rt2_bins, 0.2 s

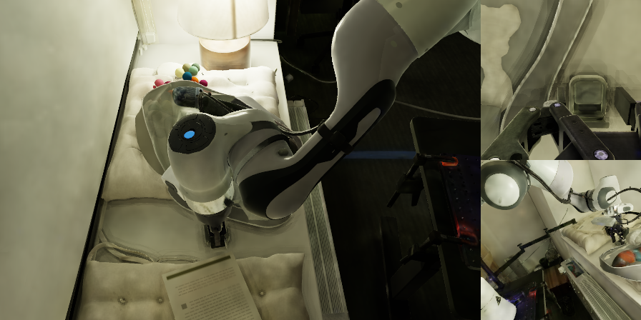R 676 153 24, -6 -5 -100, -27 96 -4, 54. Camera 582 513 744, 8 -62 -78, -99 -13 0

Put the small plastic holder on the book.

0 128 128 128 128 128 128 214
